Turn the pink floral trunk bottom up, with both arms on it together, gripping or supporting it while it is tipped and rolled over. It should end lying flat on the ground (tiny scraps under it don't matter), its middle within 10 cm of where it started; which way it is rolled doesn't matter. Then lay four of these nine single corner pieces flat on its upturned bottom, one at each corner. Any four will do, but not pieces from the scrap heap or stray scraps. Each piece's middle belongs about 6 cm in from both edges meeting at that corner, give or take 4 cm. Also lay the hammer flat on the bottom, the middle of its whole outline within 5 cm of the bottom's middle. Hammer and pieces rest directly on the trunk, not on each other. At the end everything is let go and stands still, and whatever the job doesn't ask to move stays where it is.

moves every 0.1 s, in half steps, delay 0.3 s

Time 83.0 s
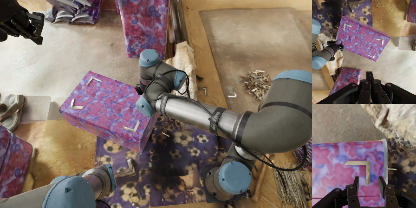C561 R484711373496600498591503458043 L418585346502595531400503498000

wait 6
R516496505
R564488514
R635476524500500498500
R705468524500502496500
R756464507
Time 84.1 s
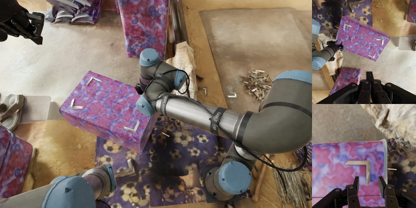C561 R487709374496600499591503458043 L418585346502595531400503498000

R789470478500502496500
R802478441500502496500
R796490401497502494500
R773504367496504496500
R739518342
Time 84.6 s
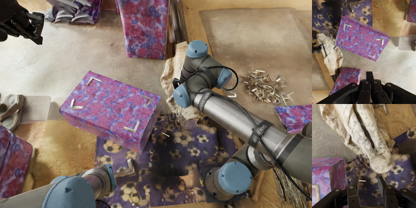C561 R537702374498600498591501458043 L418585346502595531400503498000

R696530330496502498500
R650536334
R607536354496502500500
R572532385
R540524428
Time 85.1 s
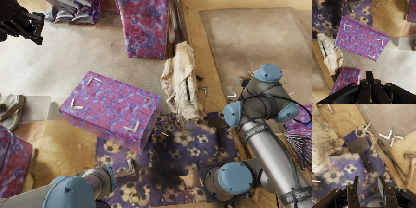C561 R592705342500600496590498456043 L418585346502595531400503498000

R515512467
R505506491
R502502498
hold
hold
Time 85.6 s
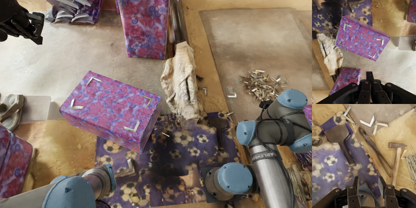C561 R605710323500600495590498456043 L418585346502595531400503498000

hold
R506508499
R518524504
R539548509
R561572505502502502500
R578592493504504502500
R590604474504504502500
R592612452504504500500
